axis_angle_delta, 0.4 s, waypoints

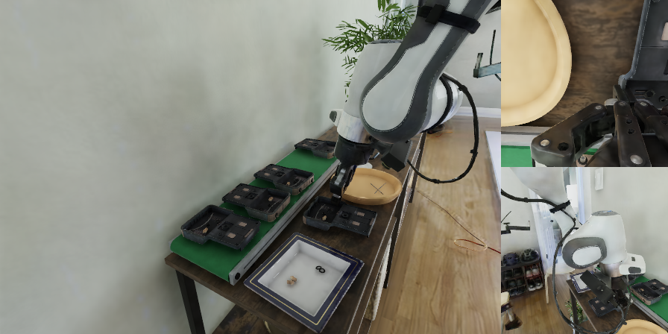R 553 -97 35, 21 0 -98, -2 100 0, 3. Camera 380 463 390, 55 -73 -42, -82 -57 -7

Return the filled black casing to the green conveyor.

position: -0.1 -0.1 7.5; rotation: 0.33 0.94 -0.13 0.8; gripper: 0.0
